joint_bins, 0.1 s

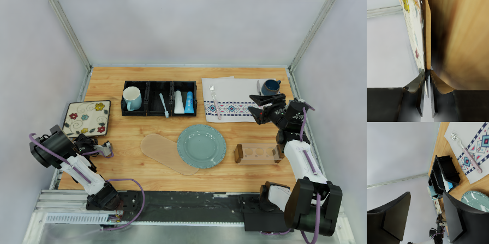R joints -11 63 34 9 -30 80, 348 -255 217, 89 33 -31, -29 -11 -95, 54. L joints 46 107 9 71 38 109, 282 490 29, 92 8 -38, -38 -2 -93, 9. Camera -172 10 947, 51 2 -86, 2 -100 -1

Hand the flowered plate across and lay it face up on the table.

128 128 128 128 128 128 166 128 128 128 128 128 128 0
